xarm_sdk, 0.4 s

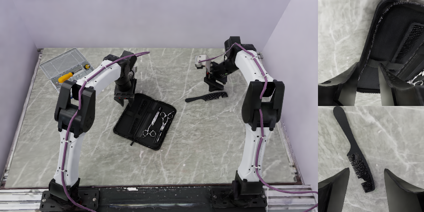R 465 -248 88, 15 50 -85, 99 -15 9, 54. L 393 118 45, 12 -9 -99, -12 -99 8, 30. Camera -167 25 960, 51 -4 -86, -2 -100 4
right.set_servo_cartesian([465.1, -248.1, 87.8, 174.0, -30.7, 84.6])
right.set_gripper_position(523)
left.set_servo_cartesian([393.0, 118.4, 44.5, 175.5, -7.5, -6.6])
left.set_gripper_position(294)

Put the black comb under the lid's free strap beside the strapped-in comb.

right.set_servo_cartesian([458.6, -273.6, 58.6, 178.4, -33.9, 103.6])
right.set_gripper_position(528)
left.set_servo_cartesian([406.1, 117.0, 36.3, 176.8, -14.3, -22.7])
left.set_gripper_position(291)
